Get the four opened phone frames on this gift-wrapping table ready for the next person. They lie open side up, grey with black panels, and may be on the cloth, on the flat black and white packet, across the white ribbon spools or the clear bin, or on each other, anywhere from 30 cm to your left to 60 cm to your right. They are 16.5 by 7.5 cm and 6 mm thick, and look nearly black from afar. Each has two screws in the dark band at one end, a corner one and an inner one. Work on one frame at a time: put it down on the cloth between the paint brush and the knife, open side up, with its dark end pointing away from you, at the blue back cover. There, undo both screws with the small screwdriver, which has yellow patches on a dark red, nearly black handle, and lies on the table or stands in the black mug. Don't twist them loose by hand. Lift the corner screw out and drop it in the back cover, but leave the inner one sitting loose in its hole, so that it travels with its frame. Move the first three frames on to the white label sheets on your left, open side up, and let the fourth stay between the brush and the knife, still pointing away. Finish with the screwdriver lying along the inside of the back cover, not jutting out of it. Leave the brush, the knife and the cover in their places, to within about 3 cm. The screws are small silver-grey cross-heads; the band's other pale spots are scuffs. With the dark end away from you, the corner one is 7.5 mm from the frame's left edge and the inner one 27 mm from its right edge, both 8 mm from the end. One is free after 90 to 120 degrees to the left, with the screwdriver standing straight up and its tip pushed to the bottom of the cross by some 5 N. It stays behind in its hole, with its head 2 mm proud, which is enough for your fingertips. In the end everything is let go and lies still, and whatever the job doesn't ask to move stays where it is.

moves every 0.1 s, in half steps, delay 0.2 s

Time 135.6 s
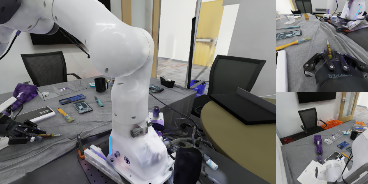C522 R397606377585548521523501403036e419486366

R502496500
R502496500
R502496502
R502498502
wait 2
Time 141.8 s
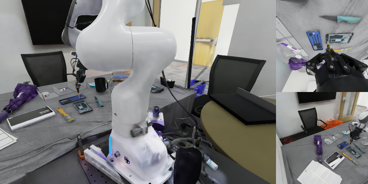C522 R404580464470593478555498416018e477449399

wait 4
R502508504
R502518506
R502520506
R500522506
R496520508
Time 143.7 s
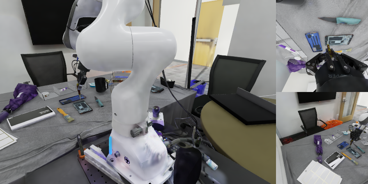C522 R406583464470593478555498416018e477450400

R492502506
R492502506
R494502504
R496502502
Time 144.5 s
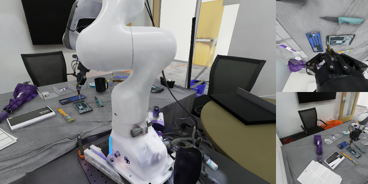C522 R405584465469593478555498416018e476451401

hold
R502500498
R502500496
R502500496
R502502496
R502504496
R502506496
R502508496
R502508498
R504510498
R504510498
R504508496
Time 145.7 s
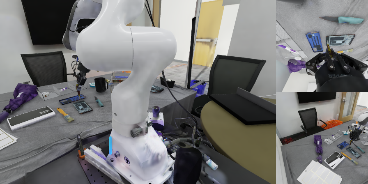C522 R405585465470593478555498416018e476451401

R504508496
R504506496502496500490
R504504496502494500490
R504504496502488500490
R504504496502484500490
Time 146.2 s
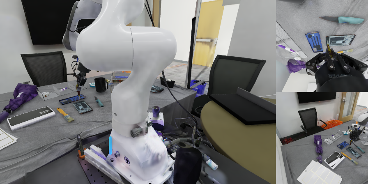C522 R405585464470593478555498417018e476451402

R504504496500480500490
R504504496500476498490
R502504498498480498490
R502504498498486498490
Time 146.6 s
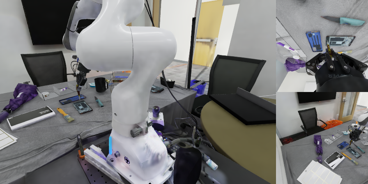C522 R405585464470593477561500421018e476451402

R502504498496492498490
R504504498496494498490
R504504498496494498490
R504504498498496498490
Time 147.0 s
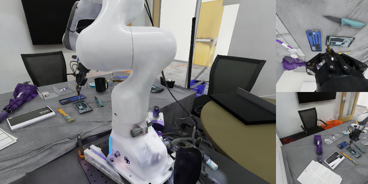C522 R405585464471593476564500423018e476452402

R504504498
R504504498
R504504498
R504504498
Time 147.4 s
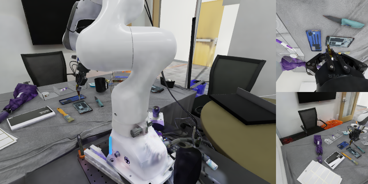C522 R405585464472593475566500425018e476452402

R504504498
R504504498
R504504498
R504504498
R504504498
R504504498
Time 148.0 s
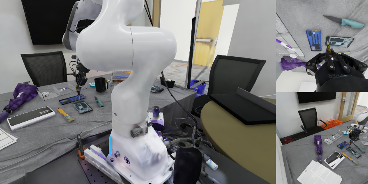C522 R405585464472593475566500425018e476452403

R504504498
R504504498498494498490
R502504498498488498490
R502504500498478498490
R498504502500470500490
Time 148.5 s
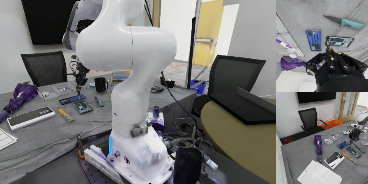C522 R405585464473593474567499426018e476453403

R496504502500460500490
R496504502500452502490
R494504502500448502490
R494504504500446502490
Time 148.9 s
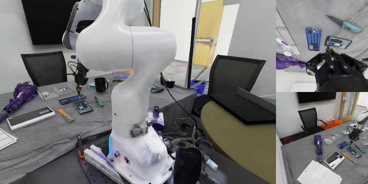C522 R405585464479593470579498439018e475454405

R492504504500444502490
R492504504500444502490
R490504504500444502490
R488504501500444502490
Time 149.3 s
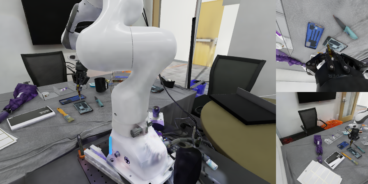C522 R406585464488593465593498462018e474457407

R488504501502444502490
R486504501502442502490
R486504501500442502490
R486504501500442502490
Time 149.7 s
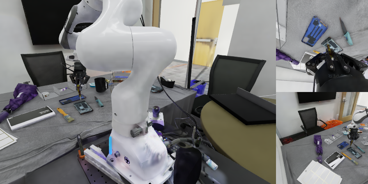C522 R406585464498593463599498489018e472461409

R484504501500444502490
R484504499500444502490
R484504499500448502490e491524514
R486504499500452502490e497524516
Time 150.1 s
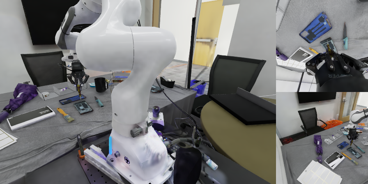C522 R407585464508593463599498517018e470463410

R486504501500462504490
R488504501498470506490
R490502504498480506490
R492498504498488504490e517514517
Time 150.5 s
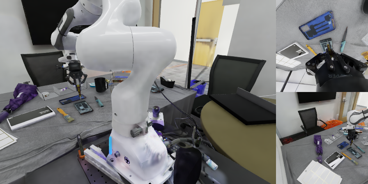C522 R406585464517593466593497536018e470465412

R492496502498492504490e523514517
R490492502498496504490
R490488502
R486482499
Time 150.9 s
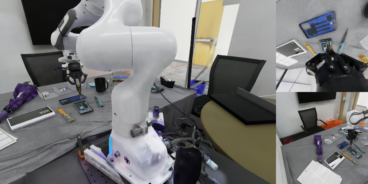C522 R407585464518592466591498542018e472467413

R484478497e518502507
R482474495e520502507
R482472495
R482476495
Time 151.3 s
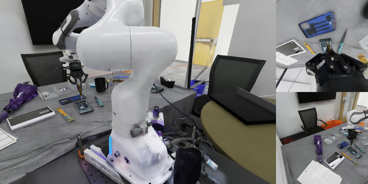C522 R408584465518592466590498543018e474468415

R482480495
R482482493e514504507
R480484493e512504507
R480488493
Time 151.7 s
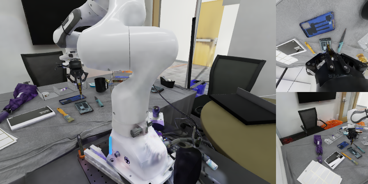C522 R408582465518592466590498543018e477468416

R482490495
R482490493
R482490493
R484490493
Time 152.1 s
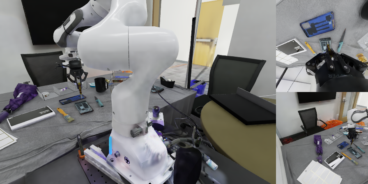C522 R407582465517592466591499542018e478469417

R490492496
R496496498
hold
hold
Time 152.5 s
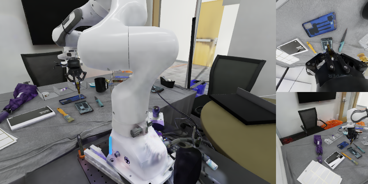C522 R406581464516593466591499542018e478469417

hold
R498498498500510500490
R496498496500520500490
R492496492500548500490
R490494492502572502490
R488494491504600502490
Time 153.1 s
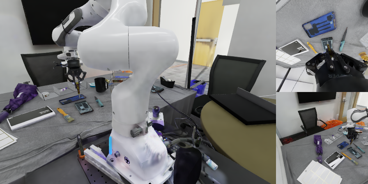C522 R405581463515592464594498533018e479469417

R495492488504616502490
R503490480504626500490
R507488474504628498490
R513488473504620496490
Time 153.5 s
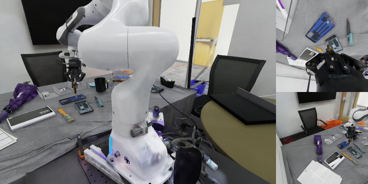C522 R399580463493592461598499480018e483465415

R515488469504612494490
R519492471506594494490
R523494475506578494490
R527502481506554494490
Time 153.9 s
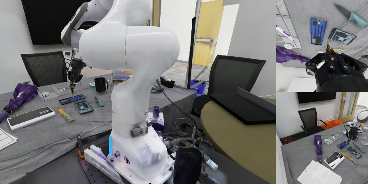C522 R396579461473591470571498430018e487458410

R529510487506538494490
R526508493506522496490
R522504495506514496490
R518500497506508498490
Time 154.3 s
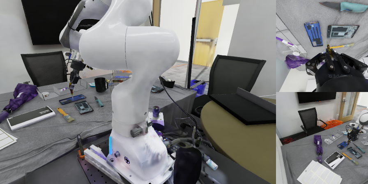C522 R397581459469592476554497416018e487453407

R516496499508506498490
R516494499508504498490
R516494499508504498490
R516494497506502498490
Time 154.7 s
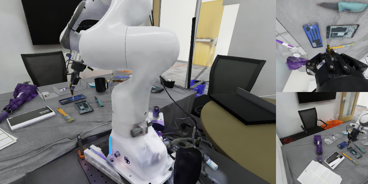C522 R397581459468592477552497415018e487453406

R512494497
R508496498
hold
hold
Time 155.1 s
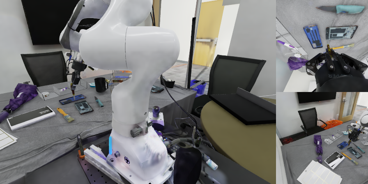C522 R399580458469593480551499414018e487451404

R496504502
R496504502
R496504502
R496504502
R496504502
R496504502
R496504502
R496504502
R496502502
R496500504
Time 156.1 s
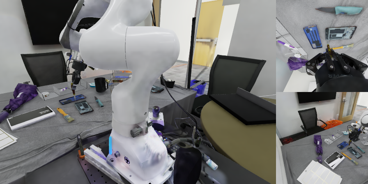C522 R400580458469593480551499414018e487450403

R496500504
R496498504
R496498504
R496498502
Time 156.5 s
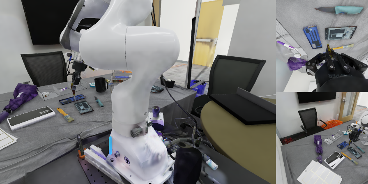C522 R400581458469593480551499414018e487451404

hold
hold
hold
hold
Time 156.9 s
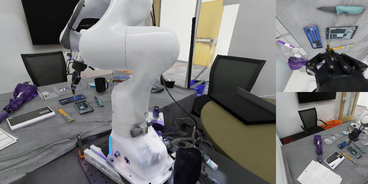C522 R399581459468593480551499414018e487451404

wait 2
R502506498
R500514498
R500516498
R500516498
R502514502
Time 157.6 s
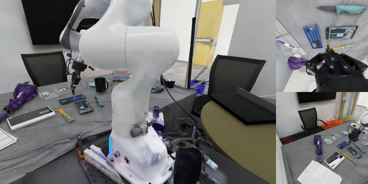C522 R399581458468593480551499414018e487451404

R502512504
R502508504
R504508506
R504506506
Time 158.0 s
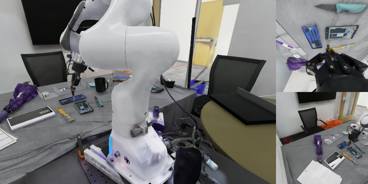C522 R399583458468592479551498414018e487452405

R504506506
R504506504
R504506504
R502506502
R500506500
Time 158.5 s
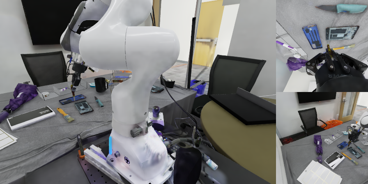C522 R399583458468593480551499414018e487452406

R498504498
R496502498
hold
hold
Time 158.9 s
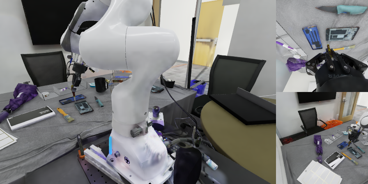C522 R399584458468593480552499414018e487453406

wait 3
R500502500
hold
R500504500
R500506500
R500506500
R498508500
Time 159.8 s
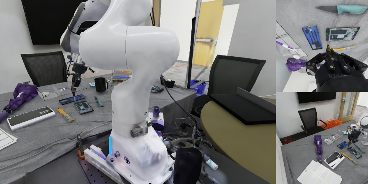C522 R399584458469593480552499414018e487453406

R500508498
R500510498
R500510498
R502510496
R502508496498498500490
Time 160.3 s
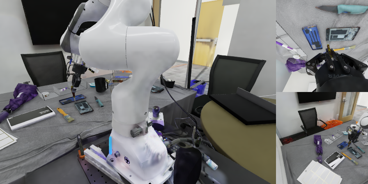C522 R399585458469593480552499414018e486453406

R500506496498496500490
R502506496498490500490
R502506496498484500490
R502506496498478500490
R502506496496476500490
R502506496496480500490
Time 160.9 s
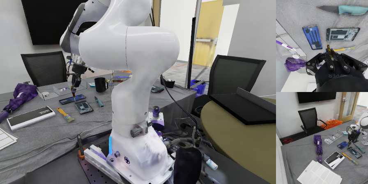C522 R399585458470593480556500417018e486453406

R502506496496486500490
R502506494496492502490
R502506494496494502490
R502506492496494502490
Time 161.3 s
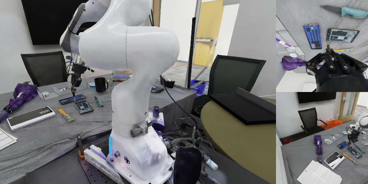C522 R399585459471593479560500420018e486454407

R502506492496494500490
R502506494496496500490
R502506494
R502506492
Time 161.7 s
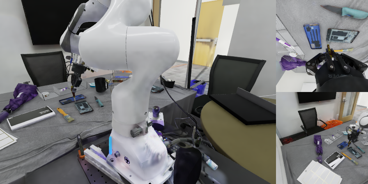C522 R399585459472593478562500421018e486454407

R502506492
R502506492
R502506492
R502506492496494500490
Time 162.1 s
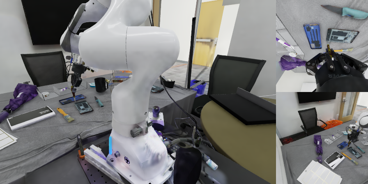C522 R399585459472593477562500422018e486455408

R502506494496488500490
R500506494496478500490
R500506494498470500490
R500506494498462500490
R498506494498454500490
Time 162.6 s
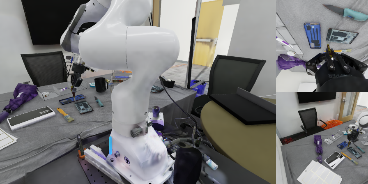C522 R399585459474593474569499428018e486456409

R498506494498450500490
R496506496498448500490
R496506496498448500490
R496506494498446500490
